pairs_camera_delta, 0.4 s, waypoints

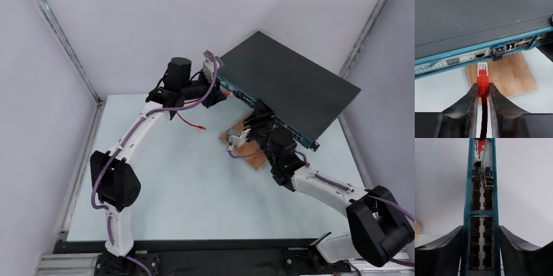R 162 -99 827, -39 -77 50, 0 -55 -84, 42. L 51 -146 847, 85 -20 49, 46 73 -51, 12. Camera 925, -3 -56 -83

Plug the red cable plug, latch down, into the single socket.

R: position x=-3 y=-3 z=+1 rotation rx=+0.5 ry=+0.0 rz=-0.6 grip=-8 | L: position x=+1 y=+2 z=+0 rotation rx=-0.4 ry=+0.2 rz=+0.3 grip=-12
